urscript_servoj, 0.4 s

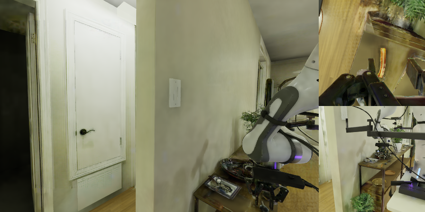R joints 35 19 -54 -145 38 153 19, 403 -188 107, 0 1 -100, 95 31 0, 44. Camera 361 479 531, 69 -72 -5, -72 -69 1
servoj([0.6053, 0.3388, -0.9487, -2.5386, 0.6607, 2.6688, 0.3304])
rq_move(127)

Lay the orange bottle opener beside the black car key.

servoj([0.6002, 0.3474, -0.9437, -2.5336, 0.6620, 2.6757, 0.3302])
